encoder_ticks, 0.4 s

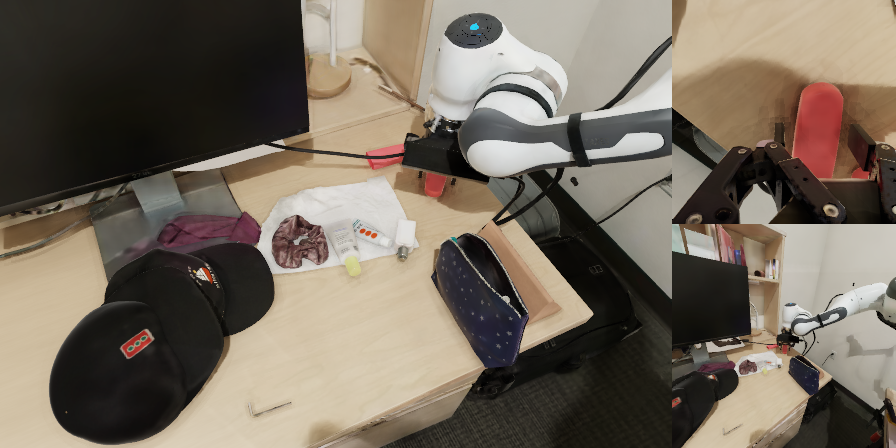R joints -44 64 52 -83 -66 123 77, 737 -104 20, 12 -15 -98, 76 65 0, 58. Camera 316 398 686, 51 -33 -79, -54 -84 0
1549,2771,2641,1104,1294,3449,2926,58

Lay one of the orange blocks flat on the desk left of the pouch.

1553,2773,2633,1107,1288,3462,2922,58
